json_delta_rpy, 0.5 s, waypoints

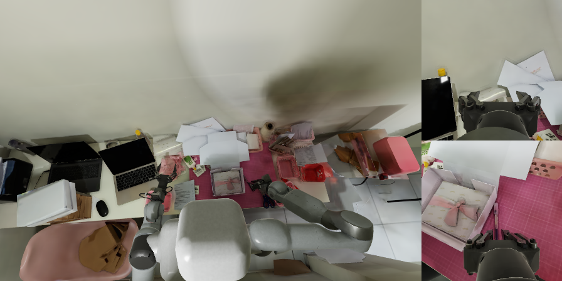R 290 -307 50, 32 27 -91, 42 -90 -12, 21. L 413 209 212, 95 -17 -25, -17 -98 1, 89. Camera 69 -42 1364, 38 -2 -92, -8 -100 -1

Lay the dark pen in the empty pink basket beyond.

{"right": {"position": {"x": 18.7, "y": 12.1, "z": -41.2}, "rotation": {"roll": 0.0, "pitch": -0.1, "yaw": 0.0}, "grip": 0.25}}
